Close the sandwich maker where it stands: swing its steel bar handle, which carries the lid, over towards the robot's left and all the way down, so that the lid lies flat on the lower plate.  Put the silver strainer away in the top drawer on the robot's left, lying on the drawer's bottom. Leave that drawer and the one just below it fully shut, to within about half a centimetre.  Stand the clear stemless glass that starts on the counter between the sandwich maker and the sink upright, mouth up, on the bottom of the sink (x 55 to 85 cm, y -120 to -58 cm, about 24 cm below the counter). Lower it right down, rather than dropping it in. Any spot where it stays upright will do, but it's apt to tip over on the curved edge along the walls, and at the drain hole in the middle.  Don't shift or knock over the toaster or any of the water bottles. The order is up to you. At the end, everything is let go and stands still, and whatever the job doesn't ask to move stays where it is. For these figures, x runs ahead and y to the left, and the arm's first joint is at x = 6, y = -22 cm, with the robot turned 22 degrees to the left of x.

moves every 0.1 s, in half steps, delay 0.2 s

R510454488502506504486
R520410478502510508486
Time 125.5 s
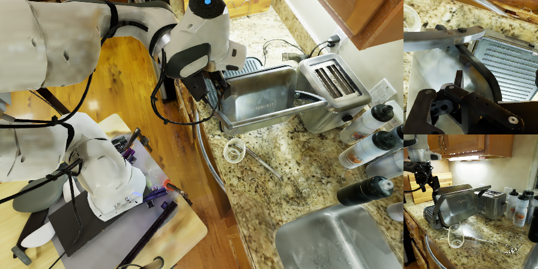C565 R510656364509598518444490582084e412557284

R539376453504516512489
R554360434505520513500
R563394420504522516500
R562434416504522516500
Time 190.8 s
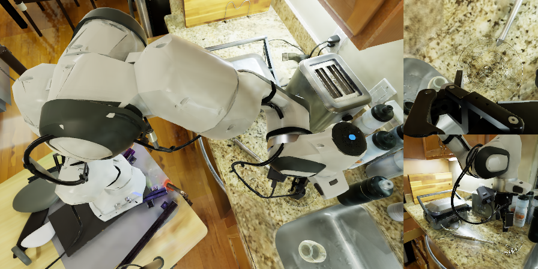C565 R573684294507600503540495591083e464563297

R451486557495534507500
R444490562496532509500
R446492557496530509500
R447504559495524507500
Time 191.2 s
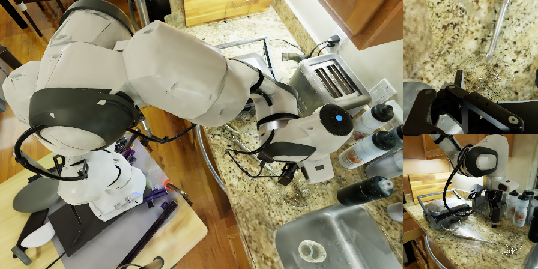C565 R568684304505600502554496584083e460562299

R447516559494520505500
R449524558496518505500
R462520544495516503500
R473520534496516500500
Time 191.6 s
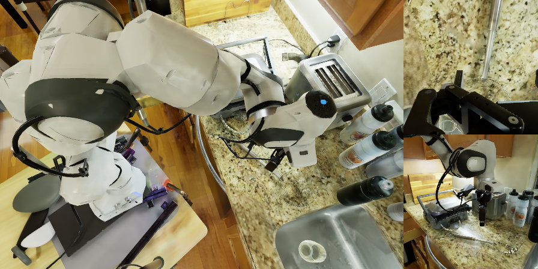C565 R561687313501600502560498580083e458561301

R482520525495514498500
R488520520495514498500
R491520518495514498500
R495518516496512500500
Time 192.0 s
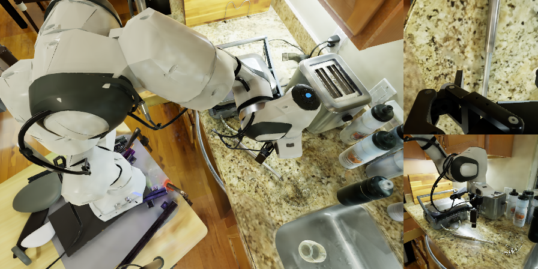C565 R556691320500600502564499577083e458561303

R498516514497510499500
R502514512497510499500
R504512512496510497500
R504512512496510497500
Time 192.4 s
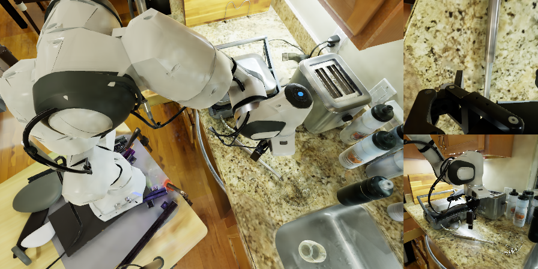C565 R553694322499600502566499575083e458561303

R502512512496510500500
R505510509496510500500
R507504505496508500500
R510502502496506497500
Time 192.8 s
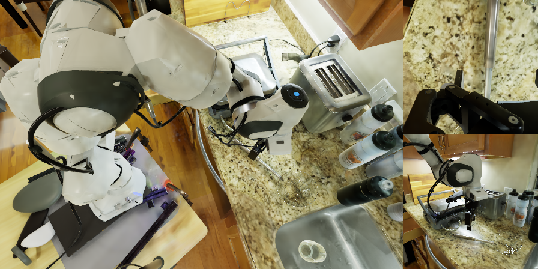C565 R552696324499600502567499574083e459561304

R512498501496506497500
R512498501496506497500
R511498499496506497500
R509498500497506499500
